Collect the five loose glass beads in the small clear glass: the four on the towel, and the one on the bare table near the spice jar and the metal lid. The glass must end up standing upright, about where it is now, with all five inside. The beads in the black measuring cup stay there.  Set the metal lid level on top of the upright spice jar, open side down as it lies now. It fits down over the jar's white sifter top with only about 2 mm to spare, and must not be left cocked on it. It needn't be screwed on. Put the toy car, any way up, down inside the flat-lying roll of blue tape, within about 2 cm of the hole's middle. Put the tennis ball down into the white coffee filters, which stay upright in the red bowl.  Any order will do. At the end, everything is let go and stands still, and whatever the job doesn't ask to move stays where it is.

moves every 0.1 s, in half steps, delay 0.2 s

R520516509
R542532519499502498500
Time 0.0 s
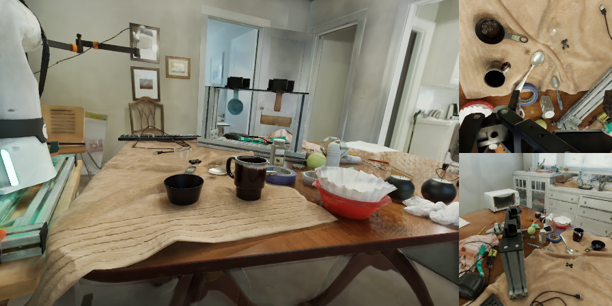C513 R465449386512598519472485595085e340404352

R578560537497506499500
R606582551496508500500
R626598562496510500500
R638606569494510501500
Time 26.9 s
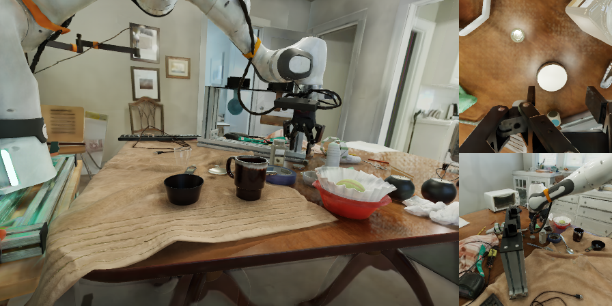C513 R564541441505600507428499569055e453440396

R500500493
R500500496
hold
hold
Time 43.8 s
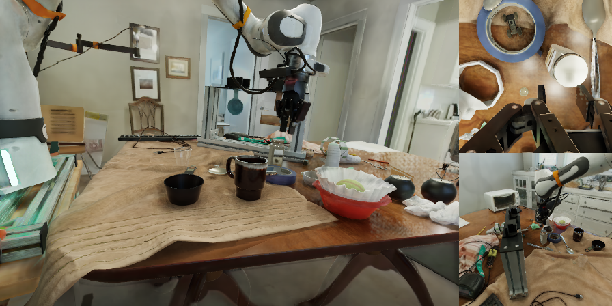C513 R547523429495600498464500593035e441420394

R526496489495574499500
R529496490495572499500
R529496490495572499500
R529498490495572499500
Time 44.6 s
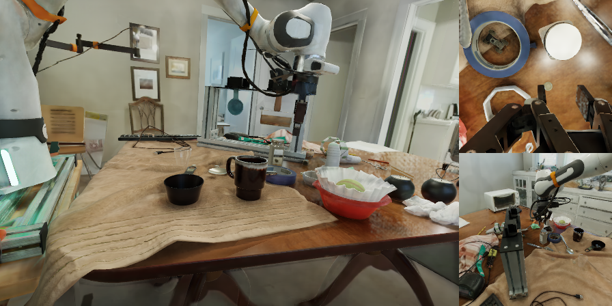C513 R554524426496600501533500595035e444424396

R525506492495572496500
R525508492495572496500
R526510493495574496500
R534540491495562496500
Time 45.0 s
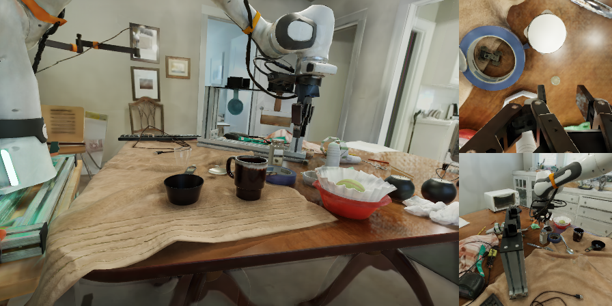C513 R556525424497600502563501578035e445426397

R542568488495550496500
R540606490495532496500
R534634491495520496500
R526624493495512496500
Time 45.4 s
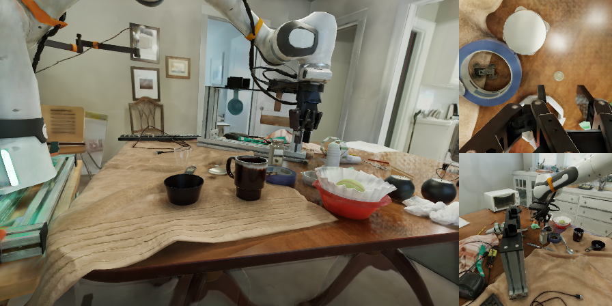C513 R559531423498600502582501558035e447430399

R521602496496508498500
R521560499498506497500
R520528502500506496500
R520506502501506497500
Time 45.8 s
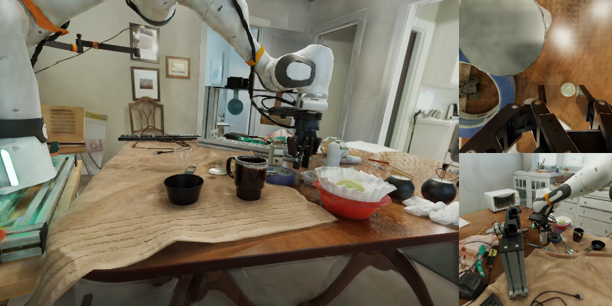C513 R560551422498600500584501554035e451440401

R514504501499506498500
R513504499499506498500
R512504500
R512502500
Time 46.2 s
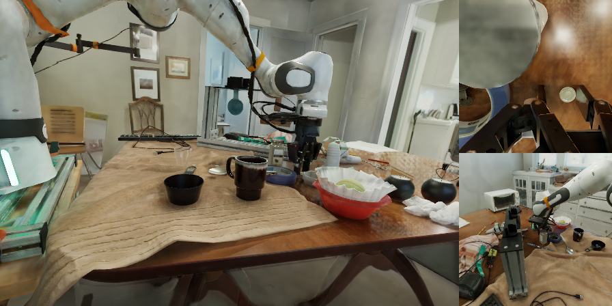C513 R561554422499600500584501554035e452443401

R512500500
R512498500
R512496500
R512496500
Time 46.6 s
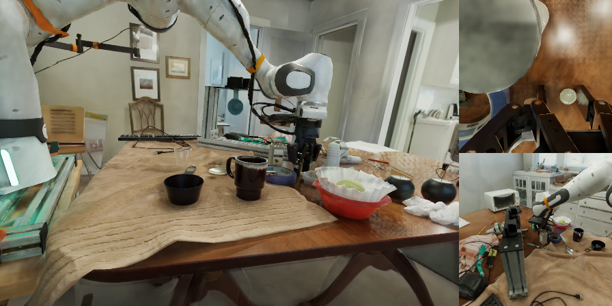C513 R561555422499600500584501554035e452443401

R512496500
R510496501
R507498500
R504500500
hold
